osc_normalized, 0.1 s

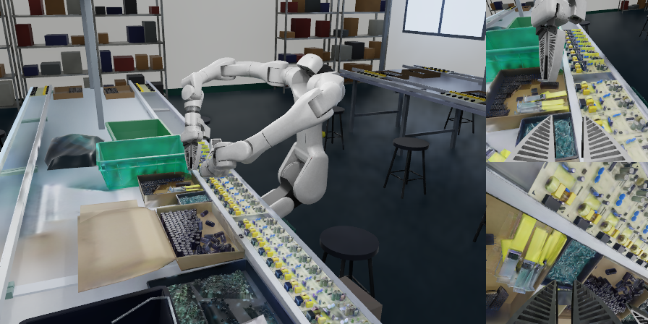R 507 -68 149, 17 54 -82, -57 74 36, 19. L 478 87 170, -6 -85 -53, -99 11 -7, 37. Camera 912 1686 826, -32 -88 -34, -94 34 0

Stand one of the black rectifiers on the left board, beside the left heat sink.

[-0.036, 0.036, 0.000, 0.005, -0.115, 0.167, 0.88, -0.017, -0.057, 0.000, -0.067, -0.018, 0.002, 0.38]
